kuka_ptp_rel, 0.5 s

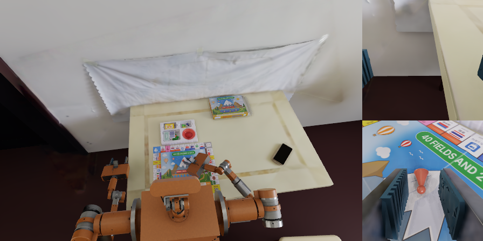R joints 111 -70 -124 -102 42 54 -14, 419 -72 38, 53 63 -57, 77 -64 0, 25. L joints -65 -90 103 -129 21 38 -18, 462 389 74, 92 0 -39, 1 -100 2, 88. Camera -147 -15 1348, 57 -3 -82, -9 -100 -3

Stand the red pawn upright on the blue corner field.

R: PTP_REL {A1 0.00, A2 -0.58, A3 -0.41, A4 0.91, A5 -0.51, A6 -0.70, A7 -0.13}
R: GRIP(25.5)
